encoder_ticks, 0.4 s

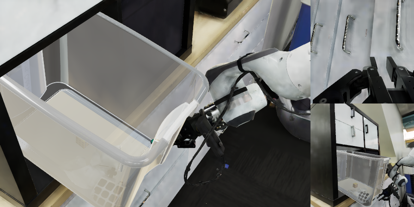R joints -42 65 17 -81 74 138 -31, 716 -234 -131, 68 51 -53, 57 9 82, 22. Camera 306 468 784, 39 -62 -68, -85 -53 0
1567,2791,2243,1123,2888,3620,1693,22

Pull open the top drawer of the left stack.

1568,2668,2227,1005,2853,3556,1851,25
